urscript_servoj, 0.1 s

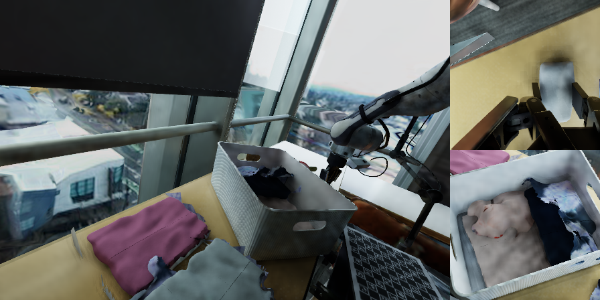R joints -40 50 -3 -92 6 141 -31, 496 -463 23, 0 3 -100, 26 96 3, 37. Camera 376 561 408, 53 -77 -35, -74 -62 25
servoj([-0.7048, 0.8677, -0.0591, -1.6084, 0.0985, 2.4668, -0.5493])
rq_move(147)

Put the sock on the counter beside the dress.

servoj([-0.6862, 0.8868, -0.0718, -1.5894, 0.0777, 2.4866, -0.5402])
rq_move(53)
